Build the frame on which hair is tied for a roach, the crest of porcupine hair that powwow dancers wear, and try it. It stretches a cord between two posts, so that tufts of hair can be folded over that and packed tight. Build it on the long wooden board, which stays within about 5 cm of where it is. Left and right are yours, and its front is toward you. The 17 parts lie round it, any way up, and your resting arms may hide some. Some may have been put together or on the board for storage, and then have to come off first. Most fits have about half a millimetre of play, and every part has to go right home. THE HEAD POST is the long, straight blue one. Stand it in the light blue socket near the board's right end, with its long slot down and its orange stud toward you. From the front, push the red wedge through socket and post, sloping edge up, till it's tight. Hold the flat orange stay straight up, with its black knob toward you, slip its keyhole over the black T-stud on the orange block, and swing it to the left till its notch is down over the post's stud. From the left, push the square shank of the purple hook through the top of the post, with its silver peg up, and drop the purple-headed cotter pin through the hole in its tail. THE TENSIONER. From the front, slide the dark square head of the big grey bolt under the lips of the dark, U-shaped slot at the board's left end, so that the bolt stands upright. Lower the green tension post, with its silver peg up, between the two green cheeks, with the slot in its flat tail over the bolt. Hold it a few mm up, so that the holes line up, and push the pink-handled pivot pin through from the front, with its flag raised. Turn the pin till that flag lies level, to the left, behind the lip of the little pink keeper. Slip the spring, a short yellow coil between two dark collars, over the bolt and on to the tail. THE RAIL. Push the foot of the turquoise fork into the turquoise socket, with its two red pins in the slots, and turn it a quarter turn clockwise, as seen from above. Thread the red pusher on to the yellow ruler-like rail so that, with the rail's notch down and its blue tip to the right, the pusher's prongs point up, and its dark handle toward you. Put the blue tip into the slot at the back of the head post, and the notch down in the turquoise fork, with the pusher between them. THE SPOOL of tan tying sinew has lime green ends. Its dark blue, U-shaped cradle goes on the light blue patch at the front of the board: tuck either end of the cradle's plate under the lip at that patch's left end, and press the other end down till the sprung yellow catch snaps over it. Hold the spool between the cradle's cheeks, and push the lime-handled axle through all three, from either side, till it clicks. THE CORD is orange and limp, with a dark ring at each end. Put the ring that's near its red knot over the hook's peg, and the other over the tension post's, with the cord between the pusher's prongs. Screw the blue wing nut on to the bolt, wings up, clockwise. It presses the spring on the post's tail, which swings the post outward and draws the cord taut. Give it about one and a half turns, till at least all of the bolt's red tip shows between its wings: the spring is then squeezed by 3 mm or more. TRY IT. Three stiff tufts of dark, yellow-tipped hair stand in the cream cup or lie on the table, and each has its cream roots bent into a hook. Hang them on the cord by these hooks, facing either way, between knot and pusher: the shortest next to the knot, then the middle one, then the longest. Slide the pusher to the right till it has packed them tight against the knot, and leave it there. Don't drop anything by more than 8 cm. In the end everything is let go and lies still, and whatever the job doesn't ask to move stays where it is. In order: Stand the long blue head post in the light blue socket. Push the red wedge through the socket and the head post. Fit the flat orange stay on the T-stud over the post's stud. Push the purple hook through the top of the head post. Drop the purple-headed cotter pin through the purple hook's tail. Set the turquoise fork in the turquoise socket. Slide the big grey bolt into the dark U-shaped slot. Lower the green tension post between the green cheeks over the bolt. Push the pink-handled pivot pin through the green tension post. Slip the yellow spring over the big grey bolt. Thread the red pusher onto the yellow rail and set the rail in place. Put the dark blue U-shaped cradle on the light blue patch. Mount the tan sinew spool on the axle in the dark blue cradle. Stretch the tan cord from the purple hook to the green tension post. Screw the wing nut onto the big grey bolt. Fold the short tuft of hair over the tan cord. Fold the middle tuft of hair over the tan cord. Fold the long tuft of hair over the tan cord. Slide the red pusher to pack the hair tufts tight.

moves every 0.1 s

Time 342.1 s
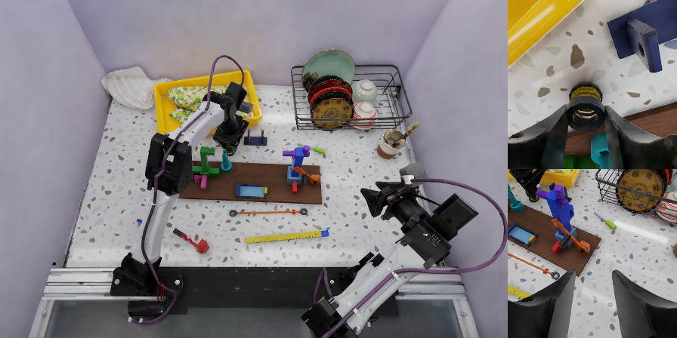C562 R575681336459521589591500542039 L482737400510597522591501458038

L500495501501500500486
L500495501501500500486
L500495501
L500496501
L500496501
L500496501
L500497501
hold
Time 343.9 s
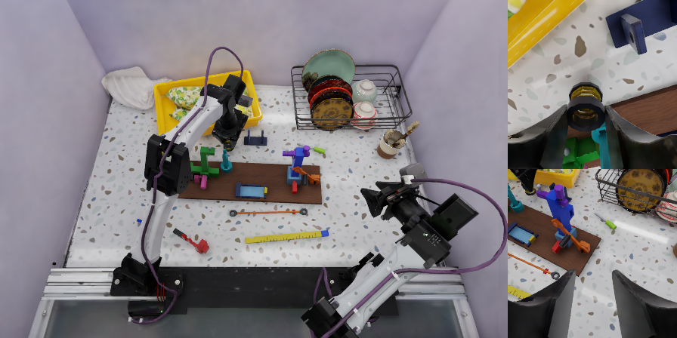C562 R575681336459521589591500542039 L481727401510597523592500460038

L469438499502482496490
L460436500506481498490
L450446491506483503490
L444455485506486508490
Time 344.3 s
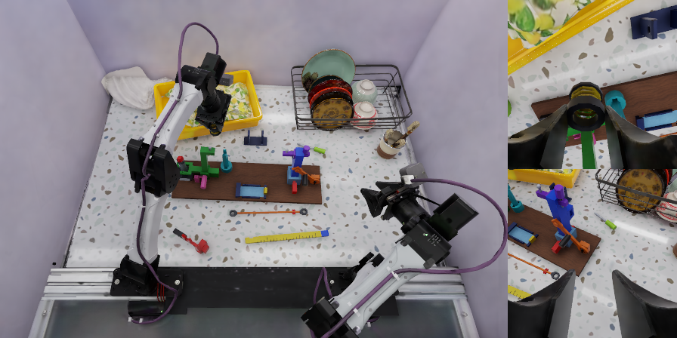C562 R575681336459521589591500542039 L470706402509594533596500474038

L448470478503487508490
L453484473498488507490
L459493472495488505490
L465499469493488501490
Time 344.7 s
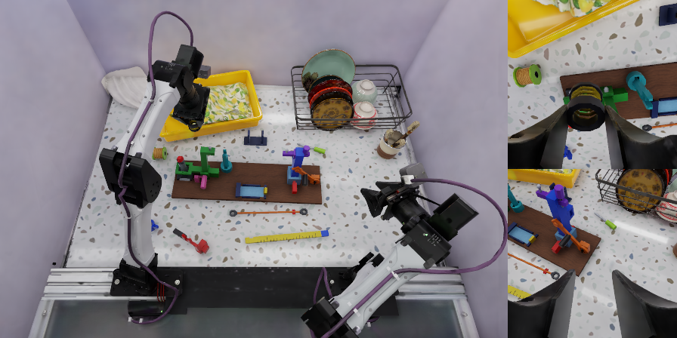C562 R575681336459521589591500542039 L457694395502593538598505483038

L469502464491488499490
L473503461491488497490
L483505472493491496490
L491515476493494496490
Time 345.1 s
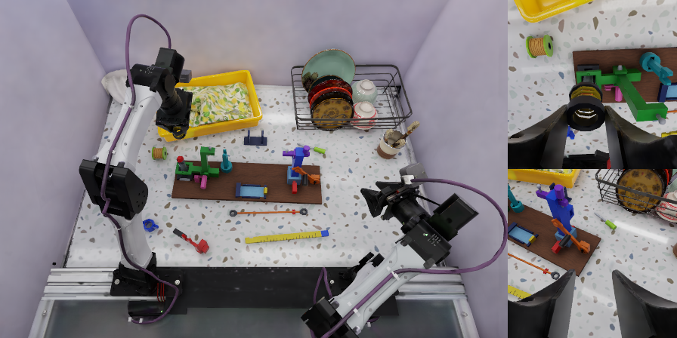C562 R575681336459521589591500542039 L448691387499594535600504491038

L496524480492496496490
L498531481490497497490
L499528486492496497490
L500524493495496497490
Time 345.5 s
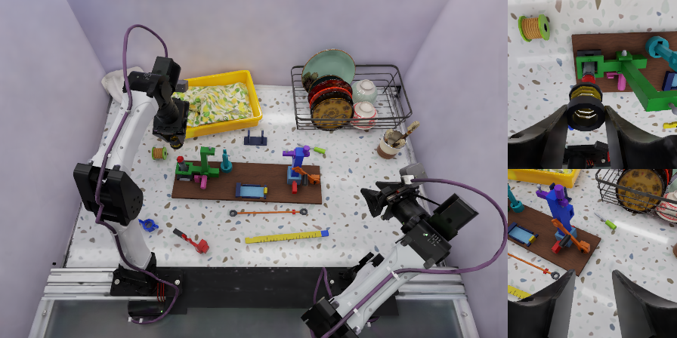C562 R575681336459521589591500542039 L446695380500596528600502493038

L501522495496497498490
L501521497497497498490
L501522498497497499490
L501522497496497499490
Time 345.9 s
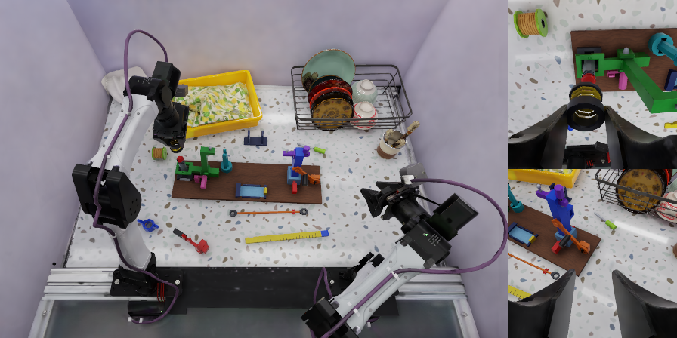C562 R575681336459521589591500542039 L446697379500596527600502493038

L501522497496497499490
L501520498497497499490
L501518498497497499490
L501515499497497499490
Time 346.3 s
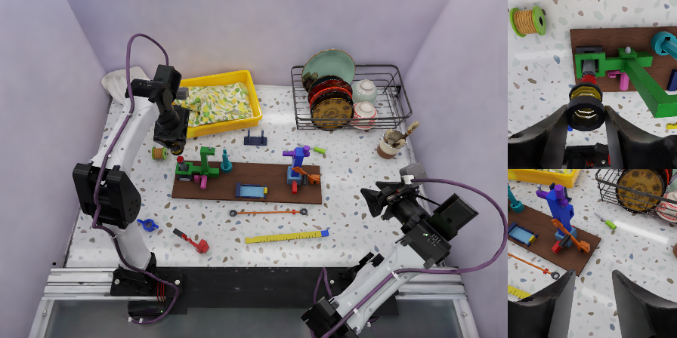C562 R575681336459521589591500542039 L446699378500597526600502493038

L501513499498497499490
L501513499497497499490
L501513499497497499490
L501512498497498499490
